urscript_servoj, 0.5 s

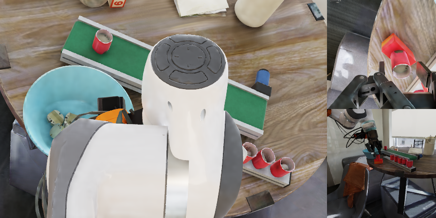R joints 5 -4 -26 -121 -21 122 85, 495 -257 61, -2 -26 -96, 100 -8 0, 54. Camera 298 0 711, 40 -34 -85, -14 -94 31
servoj([0.0852, -0.0659, -0.4516, -2.1121, -0.3632, 2.1209, 1.4852])
rq_move(101)

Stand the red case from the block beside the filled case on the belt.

servoj([0.0857, -0.0659, -0.4530, -2.1143, -0.3635, 2.1233, 1.4852])
rq_move(215)
